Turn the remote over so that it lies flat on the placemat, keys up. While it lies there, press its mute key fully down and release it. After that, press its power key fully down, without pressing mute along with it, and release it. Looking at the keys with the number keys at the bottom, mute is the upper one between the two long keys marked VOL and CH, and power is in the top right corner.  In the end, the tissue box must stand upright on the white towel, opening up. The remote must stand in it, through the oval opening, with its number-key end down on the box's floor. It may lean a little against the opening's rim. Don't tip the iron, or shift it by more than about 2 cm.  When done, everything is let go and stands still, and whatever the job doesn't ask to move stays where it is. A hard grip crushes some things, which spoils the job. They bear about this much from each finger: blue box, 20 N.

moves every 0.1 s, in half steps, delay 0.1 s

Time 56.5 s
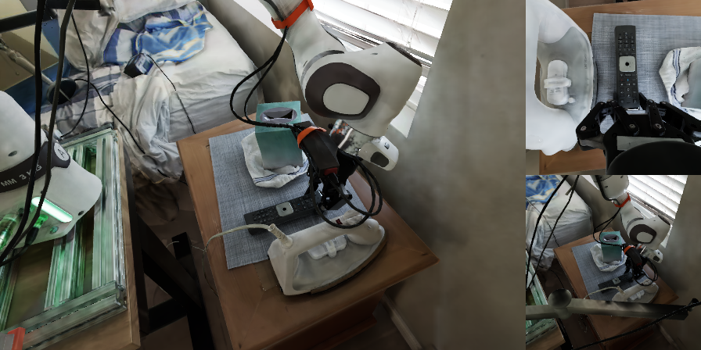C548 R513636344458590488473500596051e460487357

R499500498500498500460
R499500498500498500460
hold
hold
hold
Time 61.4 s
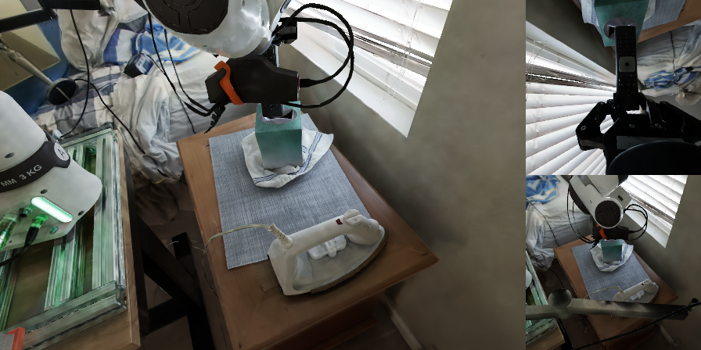C548 R496558388510549586401499512051e408438336

R517474515512496498490
R516472513511496496490
R516470513509496496490
R516470513509496496490
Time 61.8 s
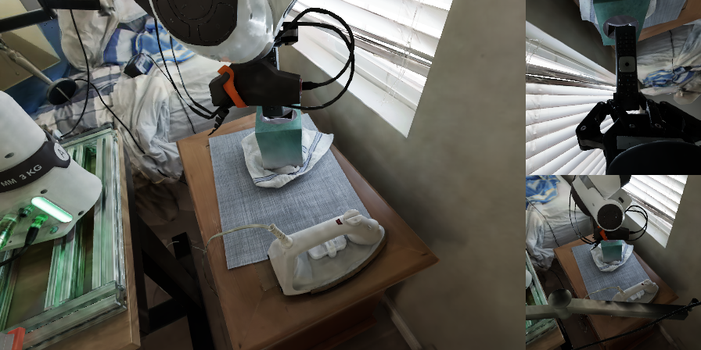C548 R496558389509548588401499511051e410438337

R514474509507498497490
R508484505
R503494501
hold
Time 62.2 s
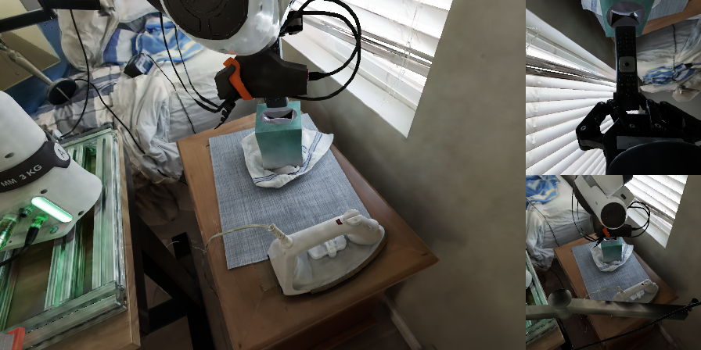C548 R498554391509544589400500510051e410438337

hold
hold
hold
hold
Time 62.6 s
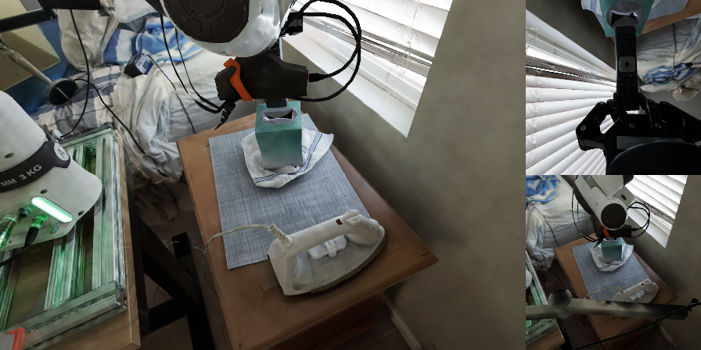C548 R498555390509544589400500510051e411438337

hold
R499530498
R500558494
R498586494
R498604494
R501592497
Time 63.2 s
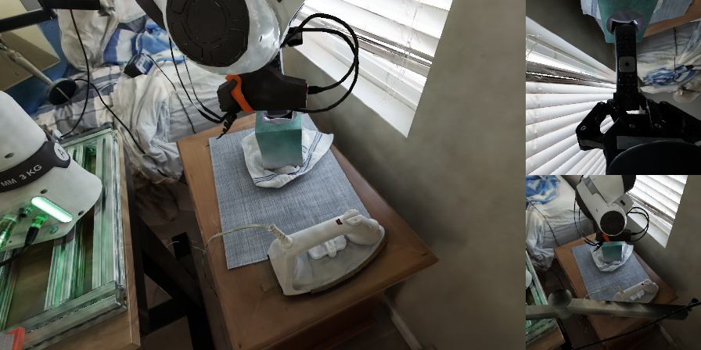C548 R497561390509544589401500510051e415440338

R504592500
R508592503
R506584504
R505582507
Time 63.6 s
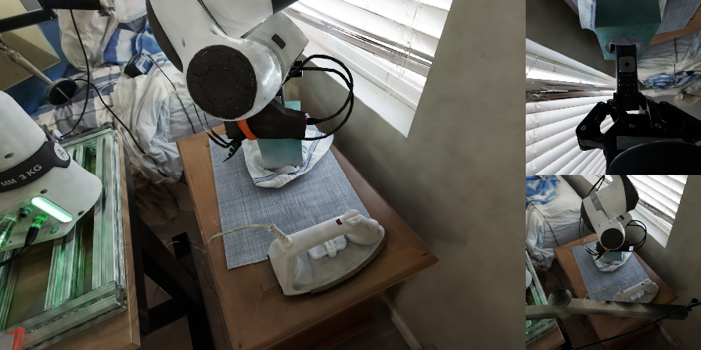C548 R497575389509544589401500511051e426445341

R505572507
R505562507
R504552505
R502540506
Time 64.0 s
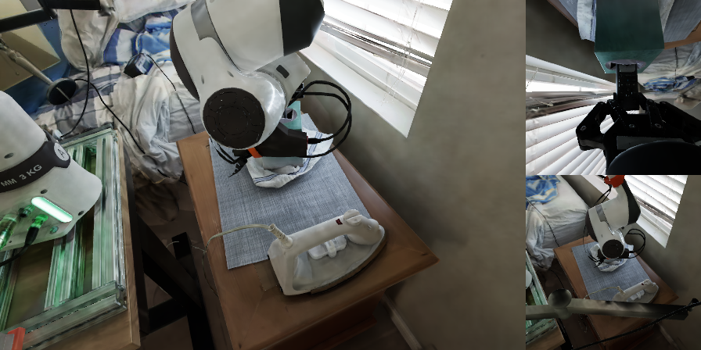C548 R497585389509544589401500510051e435451343

R501532504
R500526504
R500522504
R500520504
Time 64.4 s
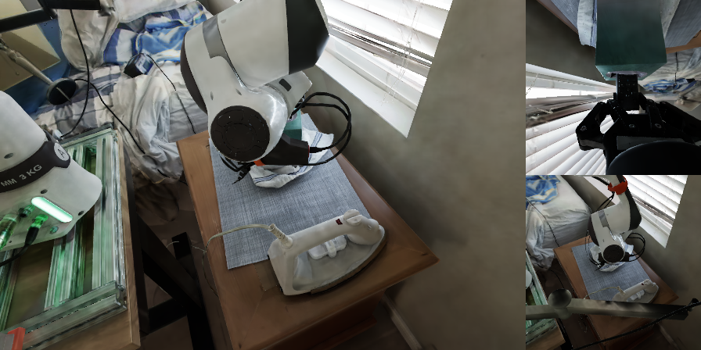C548 R498590389509544589401500510051e439454344

R500520504
R498520505
R498514505
R498510505
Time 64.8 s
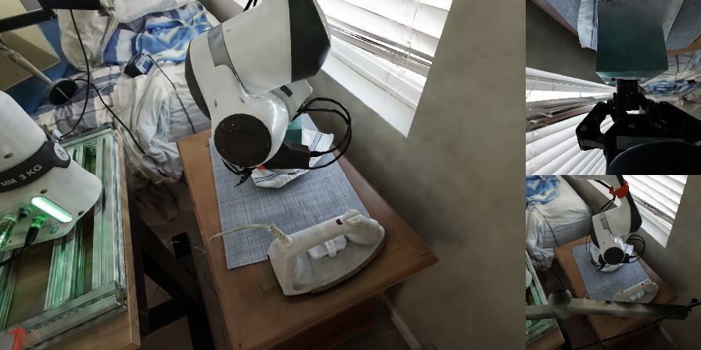C548 R498593390509544589401500510051e441456344

R497506503
R497504503
R495504504
R495504504
R497504503
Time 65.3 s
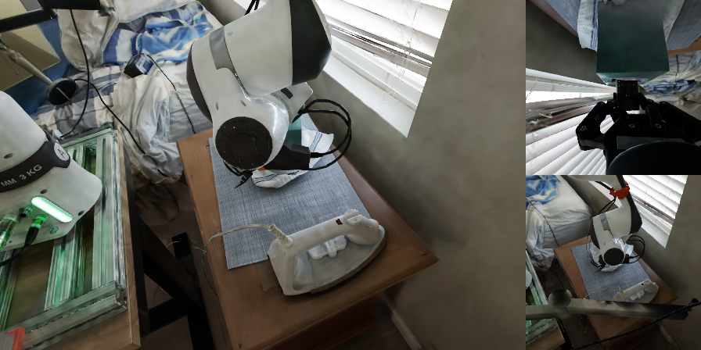C548 R498593390509544589400500510051e442456344

R497504503
R498504501
R498504501
R497504499
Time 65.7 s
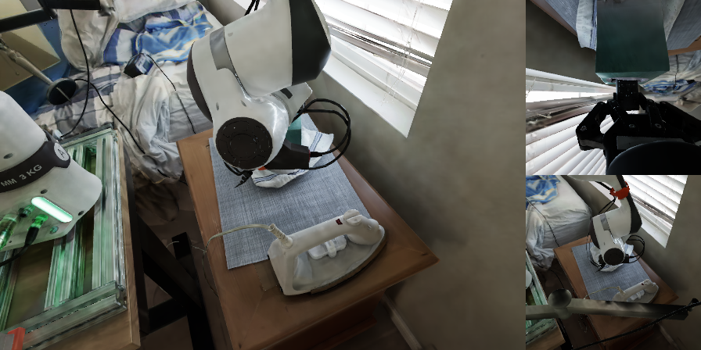C548 R498593390509544590400500510051e442457344

R499504498
R499504498
R499504498
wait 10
R499502498500500500532
R499502498500500500532
R499502498500500500532
R499498503502500499525
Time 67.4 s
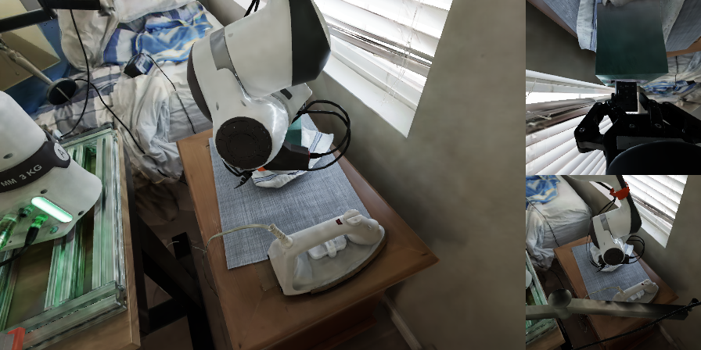C548 R498594390509545589400500510063e442457344

R501492504502500499515
R504488505504500499505
R504488505
R504488505
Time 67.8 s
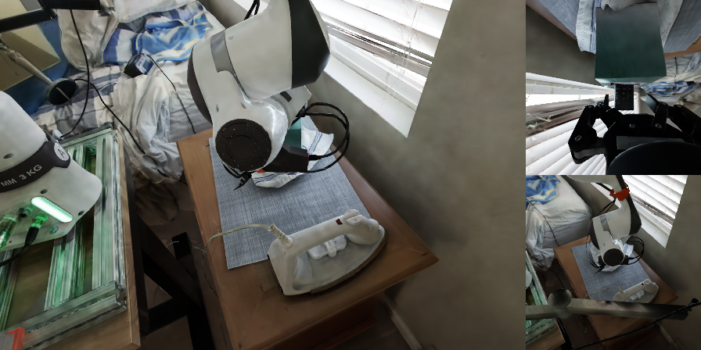C548 R497595390508545589400499510083e442457344

R501488504
R499490503
R499492503
R498494501
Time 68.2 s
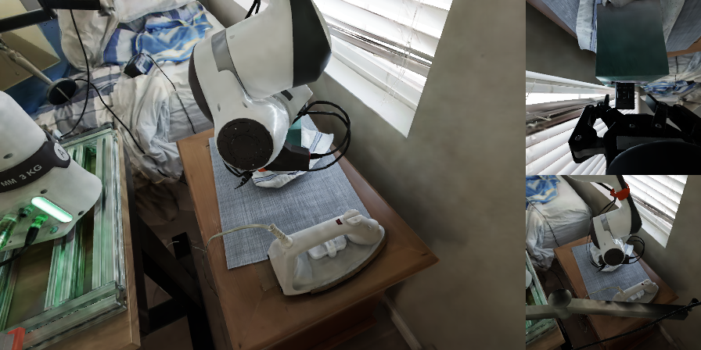C548 R498594390508544589400500510082e442457344

R499494498
R496482472
R494468446
R489464438
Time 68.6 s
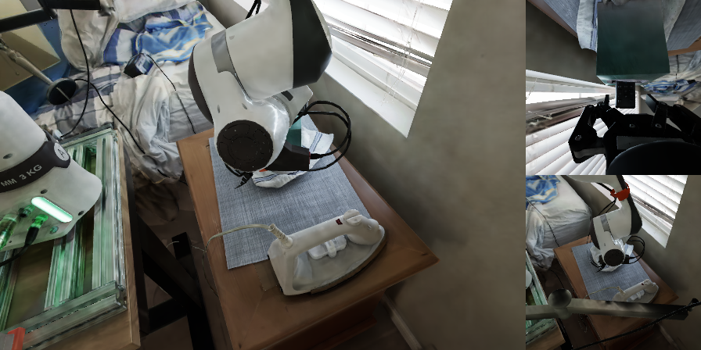C548 R498593389509543590401500510082e442457344

R482444425
R476430421
R474414420
R474402420498498505500
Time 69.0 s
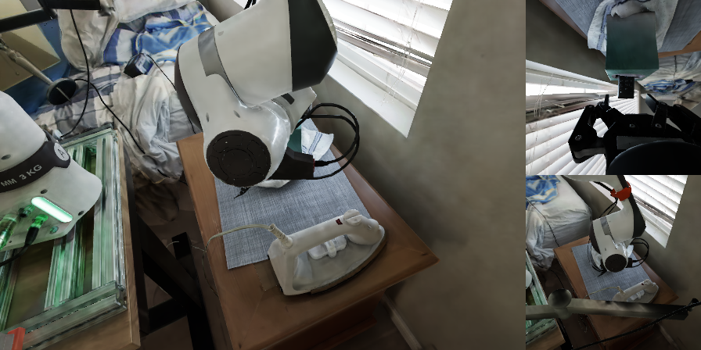C548 R499587378510543590401502511082e439453339

R475424445498498505500
R476450471498498507500
R474476493498498507500
R474496504497496510500
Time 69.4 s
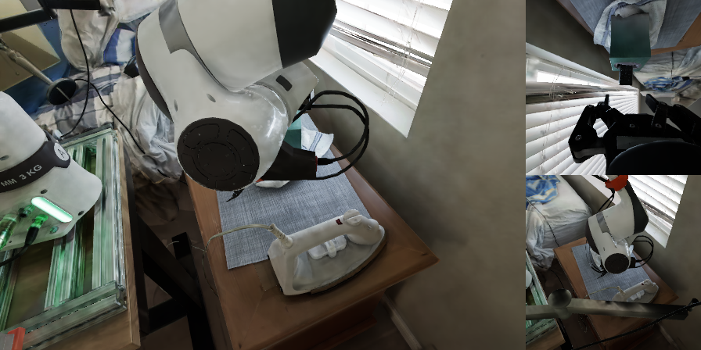C548 R499576370512542590401504511082e431448335

R477504502497496510500
R479504502497496510500
R487500501497498508500
R492498501
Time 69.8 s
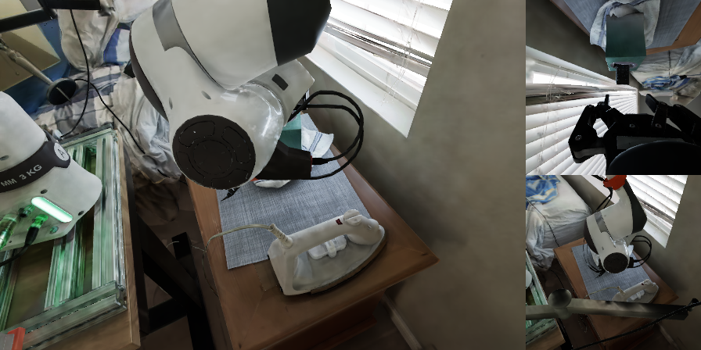C548 R496576370509543590400501510082e430447335

hold
hold
hold
R502502495
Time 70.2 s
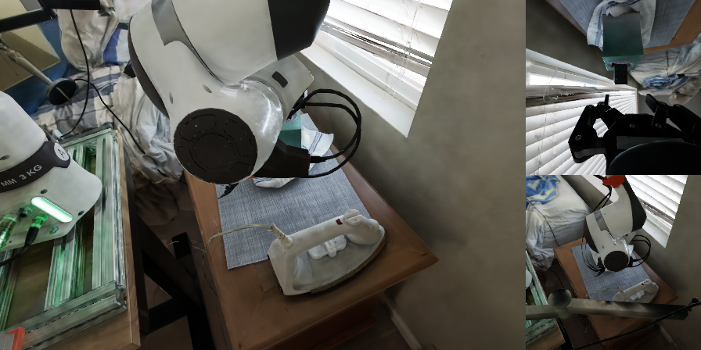C548 R495576370508543590400499509082e429447335

R501504497
R502504499
R502504499
hold
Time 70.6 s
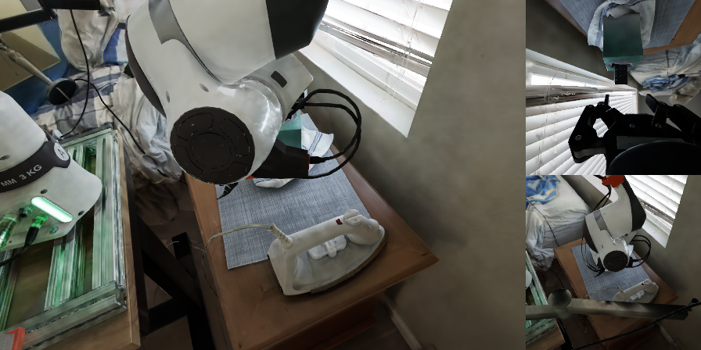C548 R496576370509544589400499510082e429446335

hold
hold
hold
hold
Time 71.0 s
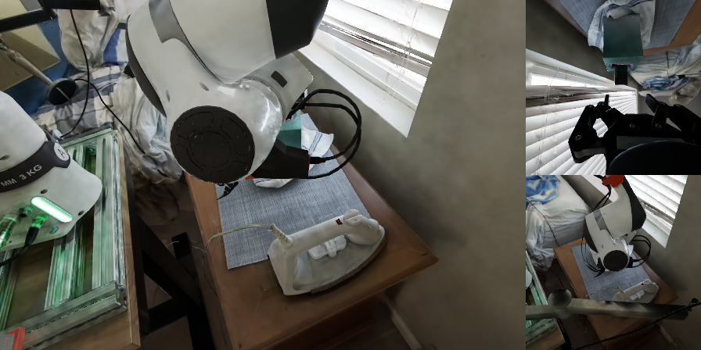C548 R496576370509544589400499510082e429446335

hold
hold
hold
hold
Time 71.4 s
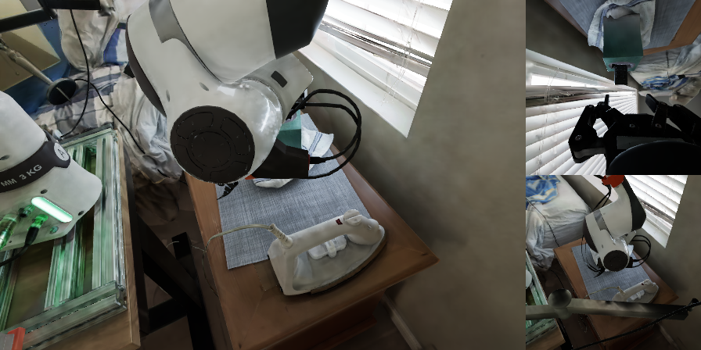C548 R496576370509544589400499510082e429446335

hold
hold
hold
hold
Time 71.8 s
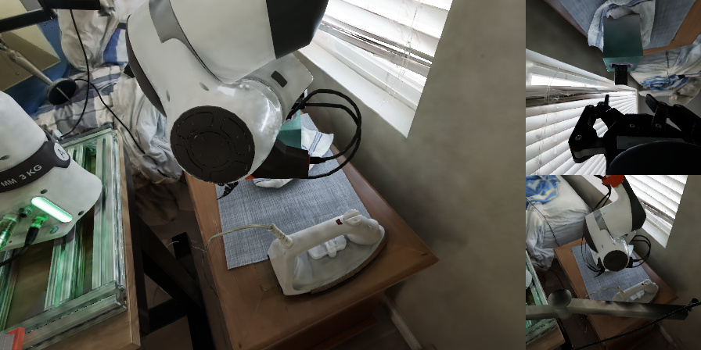C548 R496576370509544589400499510082e429446335

done
